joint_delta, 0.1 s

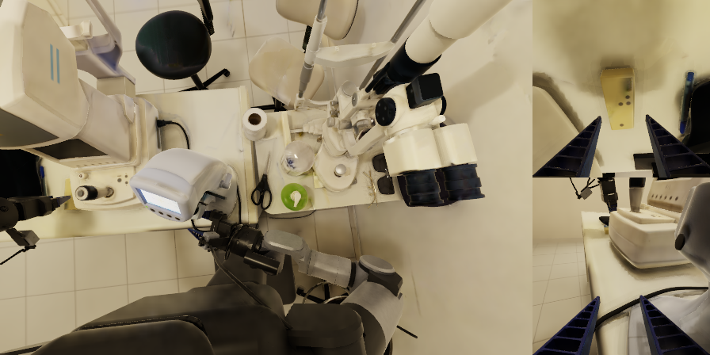R joints -7 -41 65 -118 21 3 -63, 194 100 49, 36 92 -19, 93 -34 12, 52. L joints 11 89 -1 -92 91 55 -82, 322 532 51, 21 0 -98, 10 100 2, 57. Camera 237 -154 761, 10 0 -99, -11 -99 -1

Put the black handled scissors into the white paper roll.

R500500500500500500500501 L518498571492487569494501
